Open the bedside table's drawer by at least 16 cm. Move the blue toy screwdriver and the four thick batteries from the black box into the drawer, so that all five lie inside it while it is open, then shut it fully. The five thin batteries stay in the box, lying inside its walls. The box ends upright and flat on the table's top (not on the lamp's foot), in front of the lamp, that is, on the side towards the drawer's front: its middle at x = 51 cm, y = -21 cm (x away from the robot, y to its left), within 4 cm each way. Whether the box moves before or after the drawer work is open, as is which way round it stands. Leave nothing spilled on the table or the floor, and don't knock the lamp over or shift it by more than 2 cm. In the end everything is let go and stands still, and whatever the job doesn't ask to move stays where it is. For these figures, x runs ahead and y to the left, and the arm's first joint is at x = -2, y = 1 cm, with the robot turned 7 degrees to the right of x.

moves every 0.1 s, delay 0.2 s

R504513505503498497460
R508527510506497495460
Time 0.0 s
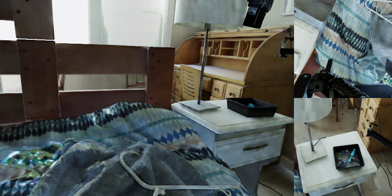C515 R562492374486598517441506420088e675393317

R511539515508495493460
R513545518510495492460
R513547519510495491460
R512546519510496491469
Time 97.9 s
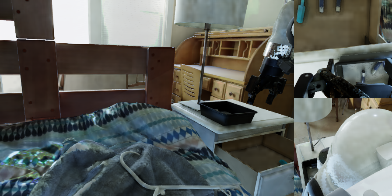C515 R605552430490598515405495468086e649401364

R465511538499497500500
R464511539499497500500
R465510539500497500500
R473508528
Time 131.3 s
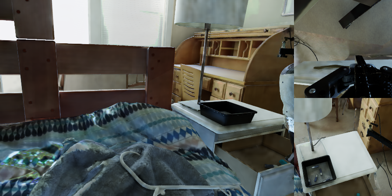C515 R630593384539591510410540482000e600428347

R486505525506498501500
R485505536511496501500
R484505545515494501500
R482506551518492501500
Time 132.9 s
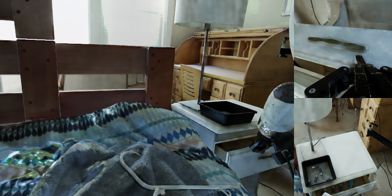C515 R614596426524576561411542483000e585464325

R483503531509494501500
R484503527507496501500
R484502524505497501500
R484502523505497501500
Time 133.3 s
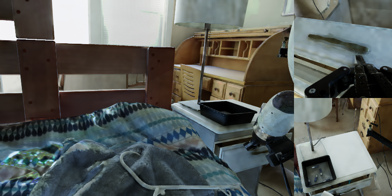C515 R613596432521571567411543483000e585473322

R484502522504497500500
R485501520504497500500
R486502520503497500500
R486502520503498501500
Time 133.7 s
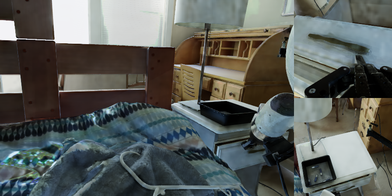C515 R612597435520569569411543483000e585476322

R486502518503498501500
R487502516502498501500
R488502515
R488502513
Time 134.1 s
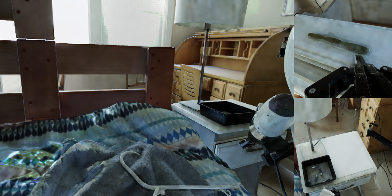C515 R611597437520568570411543483000e585477323

R489502513
R489502513
R489502511
R491502508
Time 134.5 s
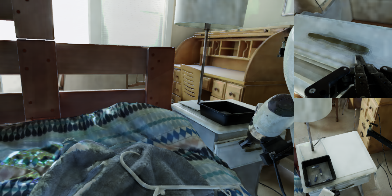C515 R610597438520568571411543483000e585478323

R493502504
R495502502
R495502502
R495502502
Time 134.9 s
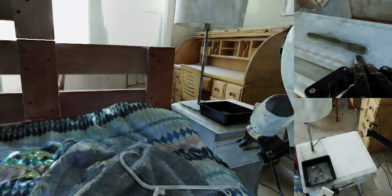C515 R609597440519568571411543483000e585479323

R495502502
R495502502
R495502502
R495502502
R495502502
R495502502
R495502502
R497497492
R500492482
R501485470497500500540
R504477459495502501540
R510467446490505502540
R514459435486507502540
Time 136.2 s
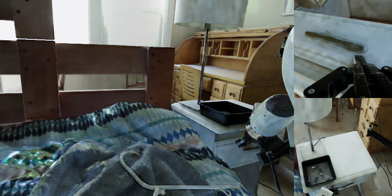C515 R607596438517568571411542481013e585476322

R516455427482508503540
R516464437483506501540
R518464435482506500540
R518474448485504499538
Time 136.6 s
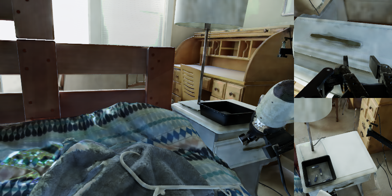C515 R607586427517574565408536483050e586461320

R517482459488503498529
R516489468491502497519
R515494474493501497510
R515497478494500497500
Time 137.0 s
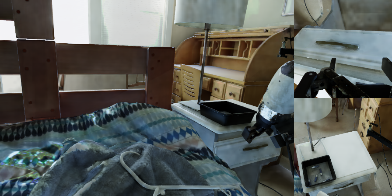C515 R608580419518579559407533483087e589446321

R514498480495500496500
R512498482496500497500
R506498485497500499500
R501498490
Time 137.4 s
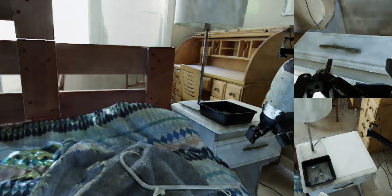C515 R611580417520580556408535483088e590443321

R499499495
hold
R499501502
R499502503
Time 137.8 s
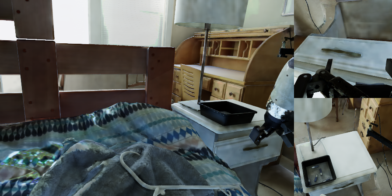C515 R611579413520581554408535482088e591440321

R500502503
R500502503
R500502503
R500502503
R500502503
R500502503
R499502503
R499502503
R498501503
R498501502
